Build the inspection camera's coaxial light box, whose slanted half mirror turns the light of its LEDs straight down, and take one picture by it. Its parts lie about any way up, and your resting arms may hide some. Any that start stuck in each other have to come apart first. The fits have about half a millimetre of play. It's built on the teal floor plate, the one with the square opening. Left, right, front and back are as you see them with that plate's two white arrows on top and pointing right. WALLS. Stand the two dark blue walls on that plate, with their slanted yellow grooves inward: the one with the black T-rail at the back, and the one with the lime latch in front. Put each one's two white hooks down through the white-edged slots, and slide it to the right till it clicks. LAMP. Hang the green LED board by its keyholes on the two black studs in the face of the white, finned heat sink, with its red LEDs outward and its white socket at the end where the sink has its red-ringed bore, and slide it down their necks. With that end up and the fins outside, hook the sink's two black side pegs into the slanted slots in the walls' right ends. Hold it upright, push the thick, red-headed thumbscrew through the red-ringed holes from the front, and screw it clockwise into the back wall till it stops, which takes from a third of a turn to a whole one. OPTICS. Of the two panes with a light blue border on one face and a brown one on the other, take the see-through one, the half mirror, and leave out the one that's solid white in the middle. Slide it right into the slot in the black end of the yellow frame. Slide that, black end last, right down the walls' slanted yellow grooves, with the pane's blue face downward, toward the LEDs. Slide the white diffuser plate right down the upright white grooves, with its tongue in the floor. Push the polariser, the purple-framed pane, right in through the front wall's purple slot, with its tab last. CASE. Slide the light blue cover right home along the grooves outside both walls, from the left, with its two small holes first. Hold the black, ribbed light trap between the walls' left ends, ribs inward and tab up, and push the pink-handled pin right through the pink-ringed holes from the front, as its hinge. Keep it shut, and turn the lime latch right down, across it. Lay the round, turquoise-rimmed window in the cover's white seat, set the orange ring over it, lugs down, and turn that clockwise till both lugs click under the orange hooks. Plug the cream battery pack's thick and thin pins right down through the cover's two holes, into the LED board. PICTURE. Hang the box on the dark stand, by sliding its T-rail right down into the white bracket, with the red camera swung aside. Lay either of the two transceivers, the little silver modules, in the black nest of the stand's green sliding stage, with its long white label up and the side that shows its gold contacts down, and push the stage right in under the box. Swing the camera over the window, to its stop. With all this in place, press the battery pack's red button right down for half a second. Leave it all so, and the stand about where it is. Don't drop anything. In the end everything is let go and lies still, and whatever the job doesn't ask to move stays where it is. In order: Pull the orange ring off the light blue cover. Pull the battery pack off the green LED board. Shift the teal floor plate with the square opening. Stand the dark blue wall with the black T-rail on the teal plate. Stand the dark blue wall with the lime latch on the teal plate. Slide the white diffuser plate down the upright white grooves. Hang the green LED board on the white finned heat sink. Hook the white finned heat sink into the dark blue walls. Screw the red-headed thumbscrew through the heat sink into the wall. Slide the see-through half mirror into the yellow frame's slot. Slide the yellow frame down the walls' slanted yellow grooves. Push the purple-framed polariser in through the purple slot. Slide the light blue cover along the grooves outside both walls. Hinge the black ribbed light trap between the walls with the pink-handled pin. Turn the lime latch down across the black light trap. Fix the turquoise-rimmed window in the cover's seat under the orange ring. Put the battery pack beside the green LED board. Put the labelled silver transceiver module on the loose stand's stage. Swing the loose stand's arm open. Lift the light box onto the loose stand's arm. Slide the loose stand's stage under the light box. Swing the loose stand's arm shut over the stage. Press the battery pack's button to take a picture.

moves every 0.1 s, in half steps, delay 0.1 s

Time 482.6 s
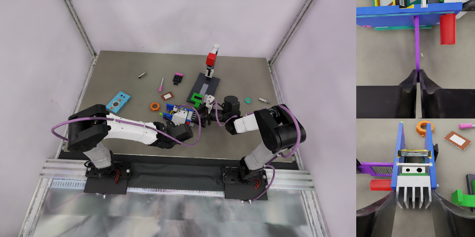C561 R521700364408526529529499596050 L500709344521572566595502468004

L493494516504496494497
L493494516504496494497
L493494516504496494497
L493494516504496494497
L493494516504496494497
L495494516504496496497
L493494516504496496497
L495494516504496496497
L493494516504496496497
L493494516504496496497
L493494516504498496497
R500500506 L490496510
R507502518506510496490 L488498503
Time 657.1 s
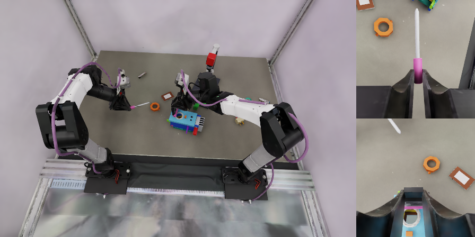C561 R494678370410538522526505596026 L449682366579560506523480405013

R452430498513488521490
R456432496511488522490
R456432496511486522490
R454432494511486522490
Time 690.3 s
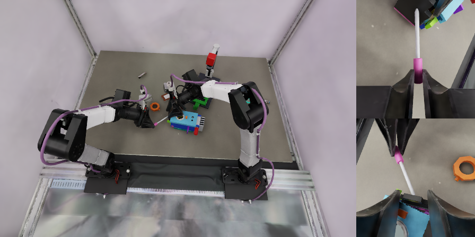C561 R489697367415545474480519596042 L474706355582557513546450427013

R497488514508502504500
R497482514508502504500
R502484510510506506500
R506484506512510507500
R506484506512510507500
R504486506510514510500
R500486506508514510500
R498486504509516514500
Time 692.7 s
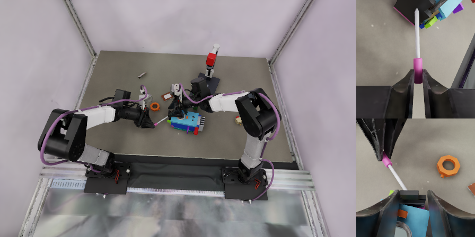C561 R491696369407536497499505600043 L474706355582557513546450427013

hold
R498494492
R497490486
R497490486
R497490486
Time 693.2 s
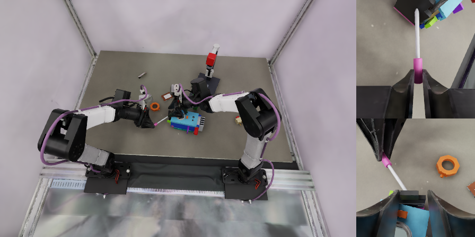C561 R491696369407537499500503600043 L474706355582557513546450427013

R497490486
R497490486
R497490486
R497490486496496502500
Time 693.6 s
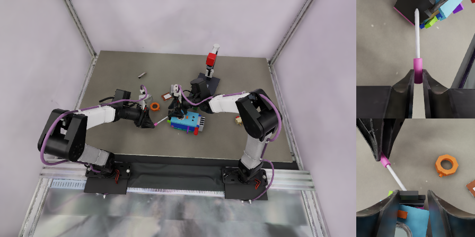C561 R491696369407538500501502600043 L474706355582557513546450427013

R497490488496496504500
R500492490
R498492490
R498492492
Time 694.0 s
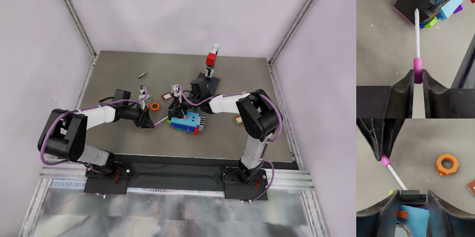C561 R491696368408538500502503600043 L474706355582557513546450427013

R498492494
R496492494
R496492496
R496492498
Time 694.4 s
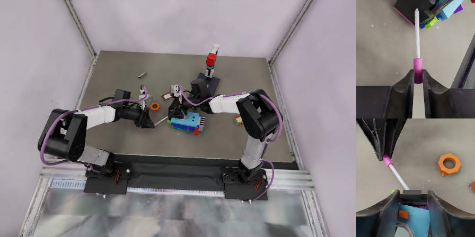C561 R491696367407538499501505600043 L474706355582557513546450427013

R496492500
R496492502
R498492504
R498492504
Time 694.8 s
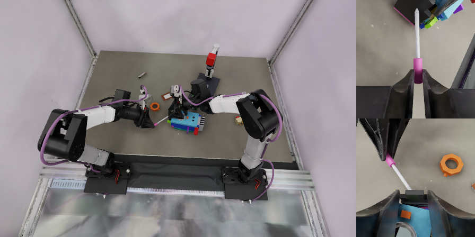C561 R491696367407537498500506600043 L474706355582557513546450427013

R498492504
R498494506
R498494506504500502470
R498494506504500502470
R498494506504500502478
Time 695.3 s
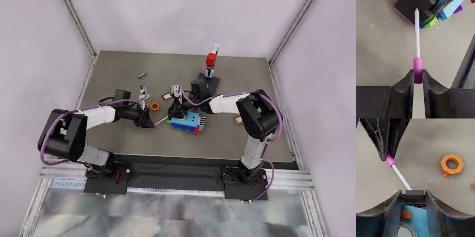C561 R491696367407537498500506600026 L474706355582557513546450427013

R498494506504500500487
R498494506504500500487
R498494506504500500487
R498494506
R498494506
R498494504
R498494504
R498494504
R498496504
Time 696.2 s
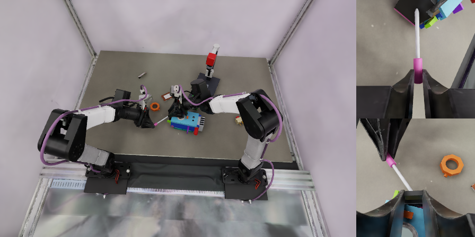C561 R491696367407537498499505600026 L474706355582557513546450427013

R498496504
R498496504
R498496504
hold
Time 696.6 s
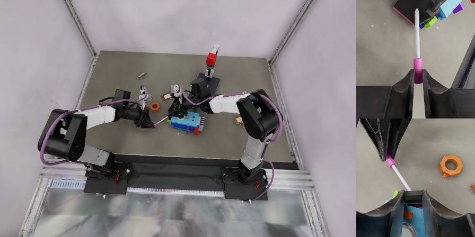C561 R491696367407537498499504600026 L474706355582557513546450427013

hold
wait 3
L492496498502498496490
L486490497506494494490
R500502498498506502490 L478486493508492490490
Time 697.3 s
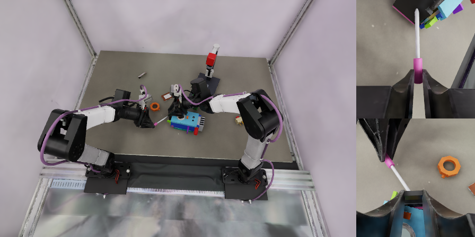C561 R491695367407537498500504600026 L473705355582556514547450427013

R498500500498512504490 L477488487507494488490
R498500500498512504490 L486492491505496488490
R500504496496514504490 L490496492504498490490
R502508494494514504490 L492496492504500490490
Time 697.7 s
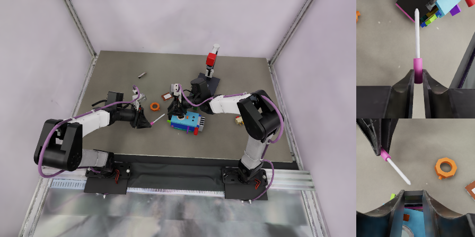C561 R490694368407536503504502600026 L469703354583551520548450428013

R504512494494516504490 L490494492506498490490
R504512494494512504490 L492494494506498492490
R504510496496514504490 L498498494504500494490
R506510496496518506490 L502500496
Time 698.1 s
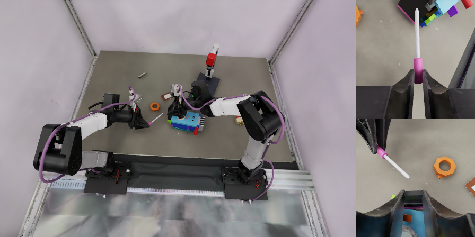C561 R490694368406535507509503600026 L468701354585548523548450427013

R508514494494522506490 L502504498
R510514494494524508490 L502506496
R506510500496518508490 L502506498
R504504502498514506490 L502506498
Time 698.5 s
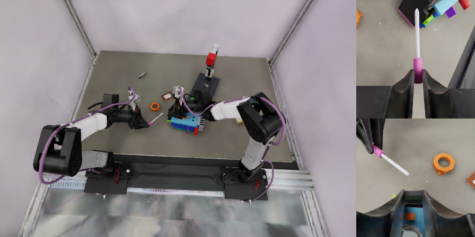C561 R491696367407533515517505598026 L468701354585547522547450427013

R502502502498508506490 L500504498
R504504498498506504490 L500504498
R504508494 L500504498
R506512492 L500506498
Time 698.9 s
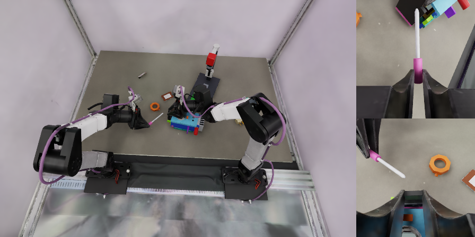C561 R491695369407531518520504598026 L468701354586547522546450427013

R504510492
R502504496
hold
hold
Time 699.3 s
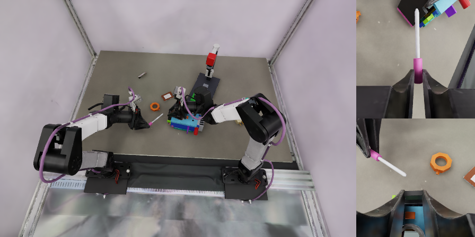C561 R491696368407531518521506598026 L468702354586547522546450427013

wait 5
R500498498
R500496496
R500492494
R500488494
R500490494
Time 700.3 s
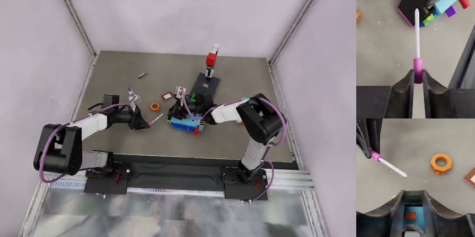C561 R491695367406530519521505598026 L468702354586547522546450427013

R502496496
R502504496
R502506496
R502506496
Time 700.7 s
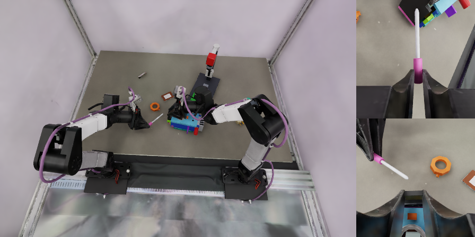C561 R491694367406530519521504598026 L468702354586547522546450427013

R502506496
R502504498
hold
hold
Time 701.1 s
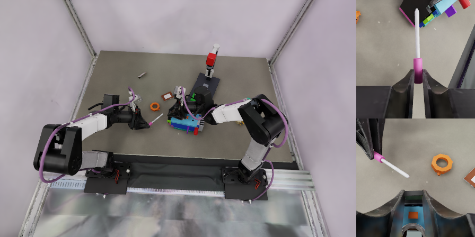C561 R491695367407531518521506598026 L468702354586547522546450427013

hold
R498496502
R498496502
R498496502
R498496502
R498496502
R498492504
R498488504
R498488504
R498488504
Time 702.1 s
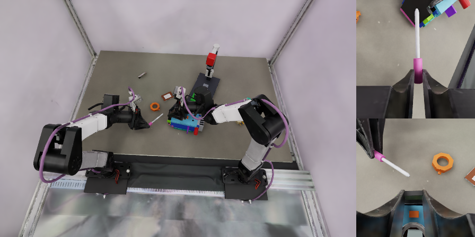C561 R492694366407531518521506598026 L468702354586547522546450427013

R498492506
R498494506
R498494506
R498494506
R498494506
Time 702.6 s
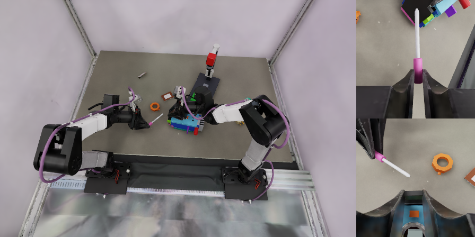C561 R492694366407532518521506598026 L468702354586547522546450427013

R498494504
R498496504
hold
hold
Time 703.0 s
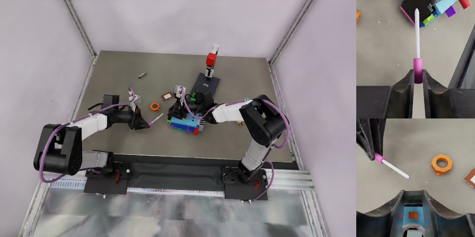C561 R491693367407531518521506598026 L468702354586547522546450427013

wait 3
R502500500
R504500498
R506500496
R508500494
R508500494
R506502492
R506504490
R506506490
R506506490
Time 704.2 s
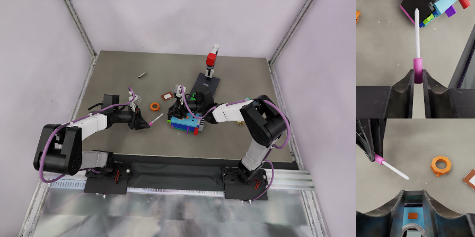C561 R491692367407531518521505598026 L468702354586547522546450427013

R506506492
R504508492
R502506496
R502504498
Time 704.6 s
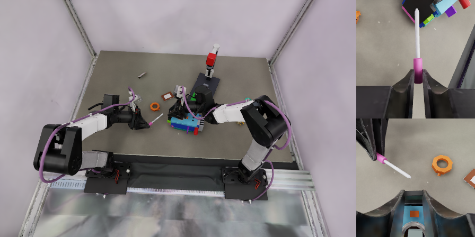C561 R492693366407531518521506598026 L468702354586547522546450427013

R502504498
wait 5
R504500498
R510500498
R514500497500502502490
R516498497
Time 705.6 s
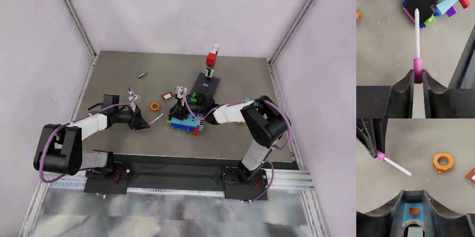C561 R493694366407531518521507598026 L468702354586547522546450427013

R516494497502502504490
R514494497
R512494501
R506496504
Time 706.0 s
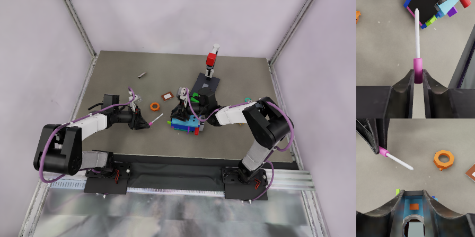C561 R495693364406530518521506598026 L468702354586547522546450427013

R502496506
R502496506
R502496506
R502496506
R502496506
R502496506
R502496506
R502498504
R500498504
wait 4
L502488498491496512490
L506476496479492523490
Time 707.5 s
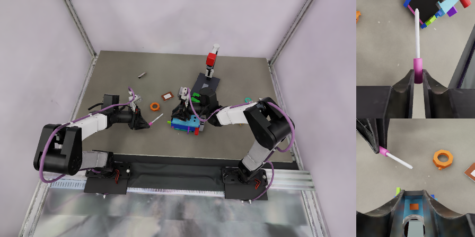C561 R496693364406530518521506598026 L468702353585548522547450427013

L508462492472484533490
L508450492470478537490
L501454478470470541490
L496460466468462546490
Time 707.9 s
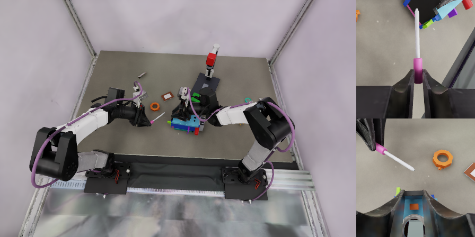C561 R496693365406530519521506598026 L471695353576562521557452434012

L494466452474454545490
L493464446482448543490
L495476440492440536490
L499484440502434532490
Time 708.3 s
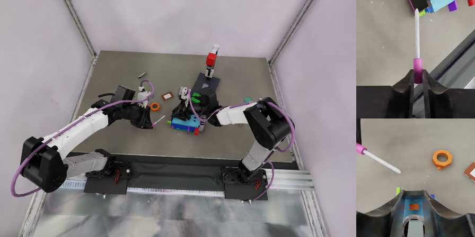C561 R496693365406530519522506597026 L473690343559577525574460446012

L514508451511432522490
L522530463519430513490
L515540487516436507490
L522548509522438497490
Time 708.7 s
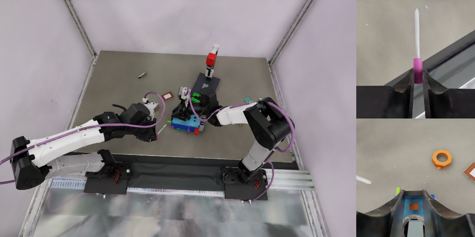C561 R496693365406530519522506597026 L478694329545581536586471457013

L539544526525442487490
L555548523529450481490
L559548519529460477490
L557534527527462473490
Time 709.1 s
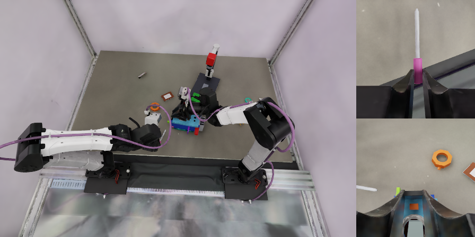C561 R496693365406530519522506597026 L482705328537578550592475470013

L554522532525466471490
L551510530523472473490
L543504526521478475490
L531502525517482481490
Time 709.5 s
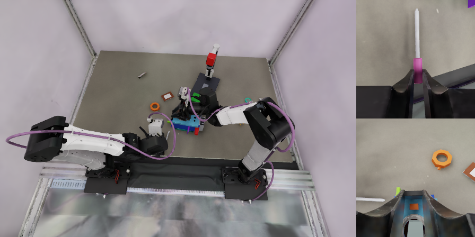C561 R496693365406530519522506597026 L487711329538572558593471476013

L521502527513484483490
L515502527511486487490
L511506525512488489490
L509506524510490492490
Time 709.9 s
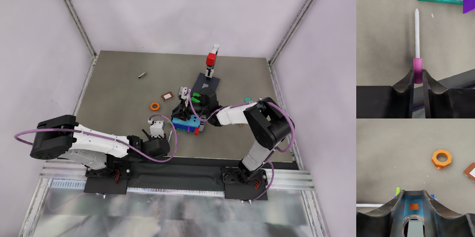C561 R496693365406530519522506597026 L490713330539569561592467478013

L507508526510490494490
L507504524510490494490
L503500524510490496490
L501496522510490496490
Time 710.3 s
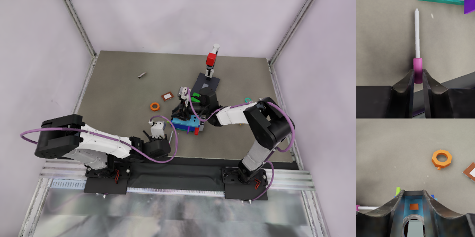C561 R496693365406530519522506597026 L491715330540568561591466478013

L499494522510490498490
L497494522508490498490
L495496522508490500490
L495496518508492500490
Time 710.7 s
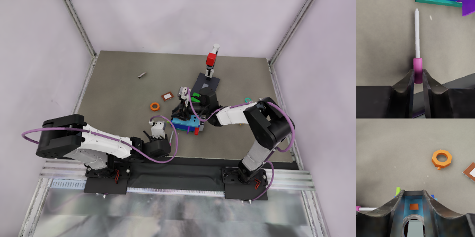C561 R496693365406530519522506597026 L492715331540567563591465479013

L497496514506494500490
L498498506
hold
hold
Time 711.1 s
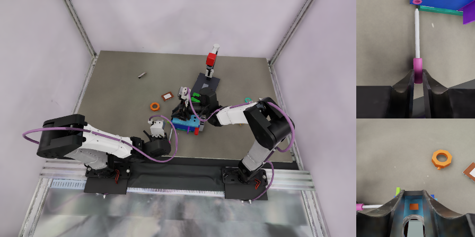C561 R496693365406530519522506597026 L491714333538565566592466480013

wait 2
L502500504
L506500508496500498490
L508498510
L510498504
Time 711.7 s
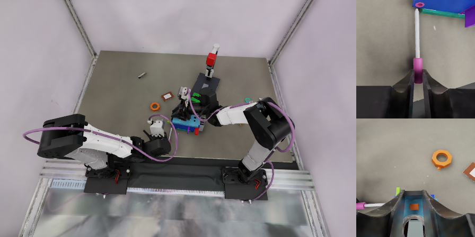C561 R496693365406530519522506597026 L490714335536565567592466483013

L512496495496504498490
L514496493496506498490
L514496491496506498490
L514496491496506498490
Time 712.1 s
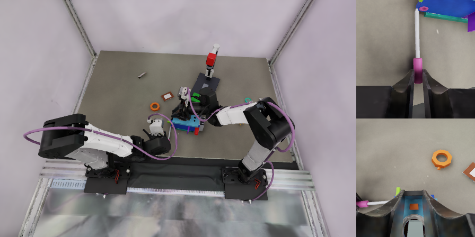C561 R496693365406530519522506597026 L490715335536565567592466483013

L514494493496506498490
L512494495
L510494498
L504496500
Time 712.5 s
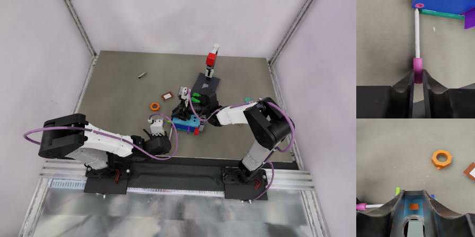C561 R496693365406530519522506597026 L492714334538566565592464482013

hold
hold
hold
L498500504
